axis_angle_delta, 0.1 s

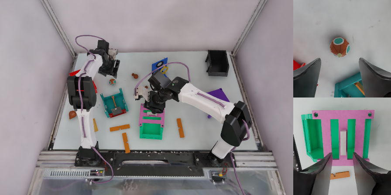R 221 4 169, 3 52 -85, 100 -6 0, 34. L 495 266 86, 38 -9 -92, -25 -97 0, 63. Camera -174 13 968, 50 3 -87, 1 -100 -3

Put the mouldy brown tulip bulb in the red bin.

right gripper: 3.4
left position: -0.1 0.1 -3.2; rotation: 0.21 0.93 0.29 0.6; gripper: 6.2
